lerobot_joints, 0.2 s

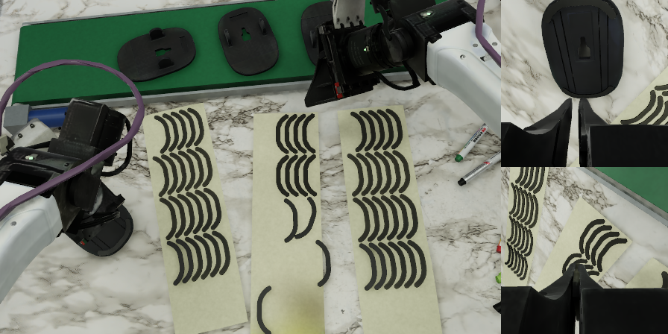R joints 25 127 105 -35 -35 9, 426 -2 99, 17 72 -67, 48 -66 -58, 0. L joints -12 78 52 -54 -25 -59, 239 303 80, 24 39 -89, 76 -65 -8, 9. Camera 4 0 852, 38 10 -92, 4 -99 -9
{"right_j1.pos": 24.7, "right_j2.pos": 126.7, "right_j3.pos": 104.7, "right_j4.pos": -35.2, "right_j5.pos": -35.5, "right_j6.pos": 9.4, "right_grip.pos": 0, "left_j1.pos": -12.4, "left_j2.pos": 77.7, "left_j3.pos": 51.9, "left_j4.pos": -54.3, "left_j5.pos": -25.3, "left_j6.pos": -59.1, "left_grip.pos": 10}

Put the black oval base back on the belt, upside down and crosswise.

{"right_j1.pos": 24.7, "right_j2.pos": 126.7, "right_j3.pos": 104.7, "right_j4.pos": -35.2, "right_j5.pos": -35.5, "right_j6.pos": 9.4, "right_grip.pos": 0, "left_j1.pos": -13.5, "left_j2.pos": 77.2, "left_j3.pos": 48.6, "left_j4.pos": -49.6, "left_j5.pos": -26.8, "left_j6.pos": -64.3, "left_grip.pos": 10}
